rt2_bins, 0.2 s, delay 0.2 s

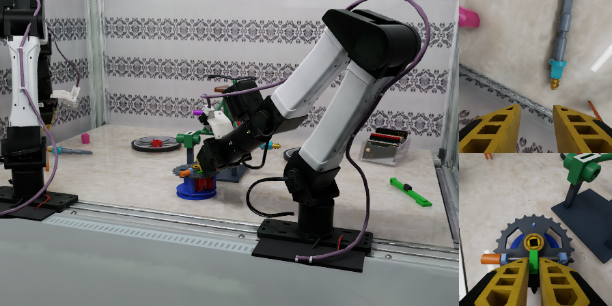R 148 -43 75, 40 73 -56, 88 -48 0, 8. L 343 505 82, 14 3 -99, -88 -45 -14, 30. Camera -865 -412 398, 92 29 -27, 30 -95 1

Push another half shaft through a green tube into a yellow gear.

0 128 128 128 128 128 128 255 129 128 129 128 127 128 172
